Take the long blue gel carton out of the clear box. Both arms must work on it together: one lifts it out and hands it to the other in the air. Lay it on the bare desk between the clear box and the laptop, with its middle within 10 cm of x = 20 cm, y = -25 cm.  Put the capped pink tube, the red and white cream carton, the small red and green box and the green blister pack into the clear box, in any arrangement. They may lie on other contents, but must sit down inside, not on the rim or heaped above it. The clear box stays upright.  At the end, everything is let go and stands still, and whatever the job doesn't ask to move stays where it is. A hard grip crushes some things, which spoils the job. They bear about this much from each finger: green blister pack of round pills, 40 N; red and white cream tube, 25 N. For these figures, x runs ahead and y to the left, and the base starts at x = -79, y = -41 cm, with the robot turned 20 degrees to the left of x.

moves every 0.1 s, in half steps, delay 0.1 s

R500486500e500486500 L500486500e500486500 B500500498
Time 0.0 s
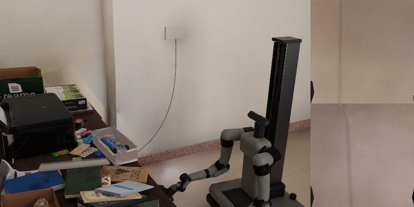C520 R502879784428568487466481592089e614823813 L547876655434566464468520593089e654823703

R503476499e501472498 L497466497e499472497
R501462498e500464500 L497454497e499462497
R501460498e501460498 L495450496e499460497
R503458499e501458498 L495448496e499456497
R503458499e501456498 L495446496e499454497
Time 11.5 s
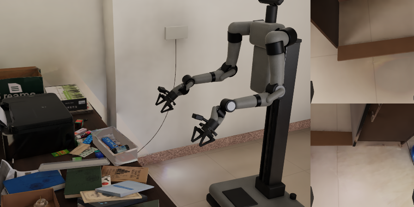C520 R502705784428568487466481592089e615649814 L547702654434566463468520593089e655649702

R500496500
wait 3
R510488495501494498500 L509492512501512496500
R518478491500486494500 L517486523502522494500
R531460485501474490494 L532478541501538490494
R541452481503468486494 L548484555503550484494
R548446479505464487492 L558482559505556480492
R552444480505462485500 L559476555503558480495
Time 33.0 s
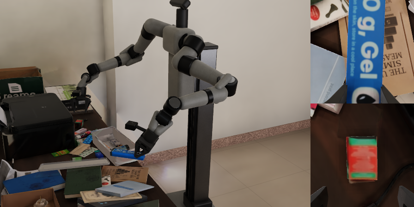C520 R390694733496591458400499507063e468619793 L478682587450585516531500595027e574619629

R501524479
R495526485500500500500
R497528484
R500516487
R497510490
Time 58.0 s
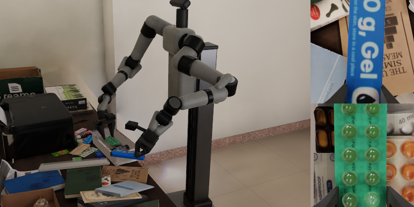C520 R438702668524589462415501447041e465627763 L478682587450585516530500595026e574619628

R494514498
R496512499
R497510497
R497510497
R496506499
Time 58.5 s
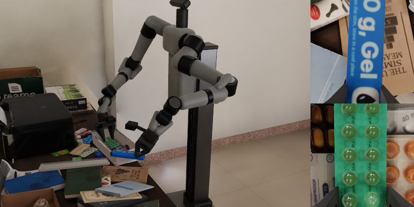C520 R438705668524589462415501447041e465628762 L478682587450585516530500595026e574619628

R494500498500504500514
R494496498497502501510
R494496498497502501505
R496498501
R496498499
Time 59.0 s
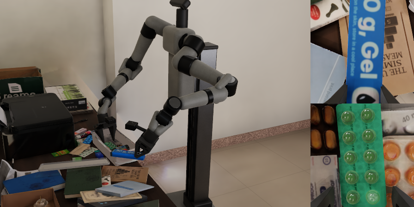C520 R438706667524589462415500447052e466629761 L478682587450585516530500595026e574619628

R496498499
hold
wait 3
R500474500
R500448500
R492414510500506500500
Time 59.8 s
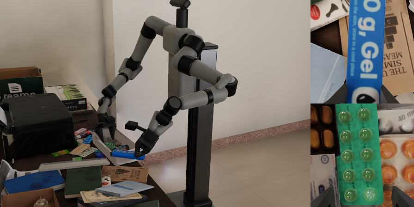C520 R438704667523589461414500449052e465628763 L478682587450585516530500595026e574619628

R484392522500514500500
R464422553498534499500
R445458578498552499500
R436496596499562497495
R449514595498562495495
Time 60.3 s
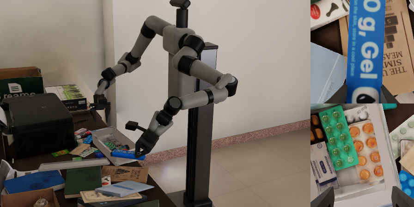C520 R427684676509587452403497475050e465625774 L479682587450585516530500595026e574619629

R454514588495560496500
R453510583495558496500
R450516586495560496500
R450520588493560495500
R459532574496546494500
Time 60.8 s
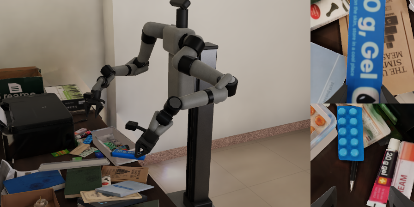C520 R410686700481585451405497531047e476634784 L479682587450585516530500595026e574619629

R467538558496532494500
R477536534495514496500
R484536528
R497518508
R501504503
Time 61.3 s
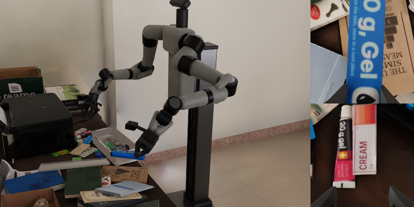C520 R402693712473584453413499549047e483640784 L478682587450585516530500595026e574619628

R503498497
R503498497
R503498497
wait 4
R491514484500500500495
R481528470500500500495
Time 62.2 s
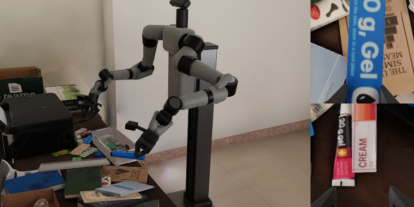C520 R402694712474584453413500549046e483640783 L478682587450585516530500595026e574619628

R486520474
R488512473
R483516475
R485524476
R493512483
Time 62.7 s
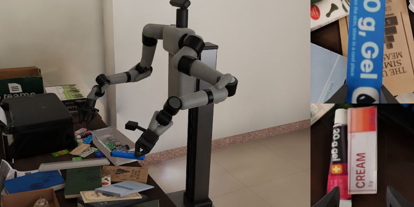C520 R399701707475584452413502549042e480641778 L478682587450585516530500595026e574619628

R493508489
R494510494
R498516495
R498514493
R498512493
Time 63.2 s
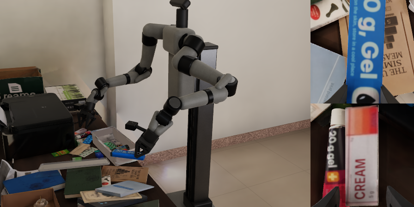C520 R398705706475584452413502549042e480641775 L478682587450585516530500595026e574619628

R498512493
R498512495
R500506494501500503495
R499500496501500503495
R500496494501500503494
